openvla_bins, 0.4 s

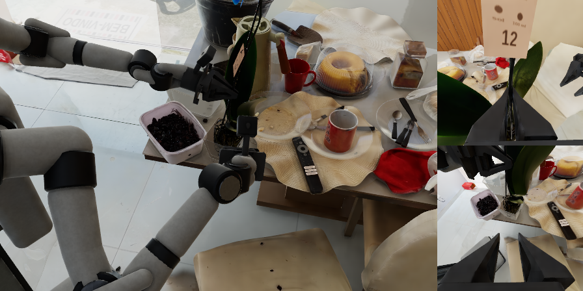R 40 24 1053, -12 -22 97, 99 9 14, 34. L 38 -133 1139, 94 33 -1, -25 71 -66, 7. Camera 990, 0 -68 -73

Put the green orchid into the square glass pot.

128 128 128 128 128 128 101 128 128 127 127 128 129 115
